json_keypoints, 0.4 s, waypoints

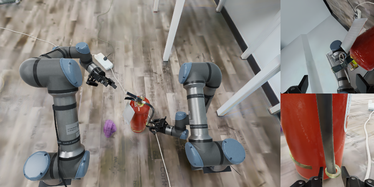R 316 -114 50, 45 77 -45, 86 -50 0, 37. L 421 140 474, -77 -63 8, 32 -50 -81, 88. Camera -105 41 1279, 50 -8 -86, -8 -100 4
{"right": {"points": [262.2, -206.3, 105.0, 291.4, -99.6, 50.4, 340.5, -128.2, 50.5]}, "left": {"points": [513.5, 215.5, 464.0, 437.9, 113.1, 430.7, 403.7, 166.7, 517.6]}}

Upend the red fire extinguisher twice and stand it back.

{"right": {"points": [262.4, -206.3, 104.8, 291.5, -99.5, 50.4, 340.7, -128.2, 50.5]}, "left": {"points": [490.4, 149.4, 387.8, 393.2, 62.1, 372.8, 407.0, 95.7, 474.1]}}
